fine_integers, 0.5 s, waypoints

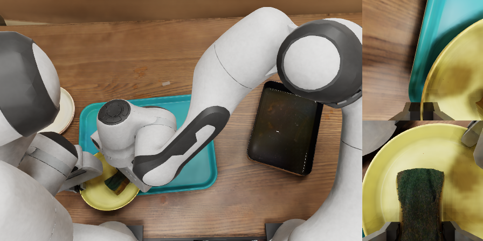R 203 219 44, -27 10 -96, 67 74 -11, 41. L 162 349 40, -26 -29 -92, 31 -93 21, 3. Camera 29 37 905, 36 2 -93, -1 -100 -3
20259,21931,4394,-10493,-26560,114,4092,16241,34879,4004,28184,4120,-4494,291

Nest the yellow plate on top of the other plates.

22272,24290,2046,-10625,-26450,-44,0,16245,35072,3908,28205,4109,-4543,0
